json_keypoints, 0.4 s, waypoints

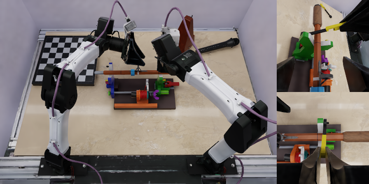R 354 -112 226, 73 1 -69, -1 -100 -2, 8. L 408 -24 198, -12 -97 -19, -84 0 55, 86. Camera -165 -13 957, 48 1 -88, 0 -100 -1
{"right": {"points": [267.1, -113.5, 308.6, 354.5, -98.1, 226.6, 354.2, -126.6, 225.9]}, "left": {"points": [423.0, 92.7, 220.4, 364.2, -24.3, 226.8, 452.5, -24.1, 168.6]}}

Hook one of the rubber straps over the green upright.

{"right": {"points": [233.8, -116.7, 271.9, 318.6, -106.4, 186.7, 318.2, -130.5, 186.8]}, "left": {"points": [423.3, 92.7, 220.4, 363.8, -24.2, 227.3, 453.1, -24.2, 168.5]}}
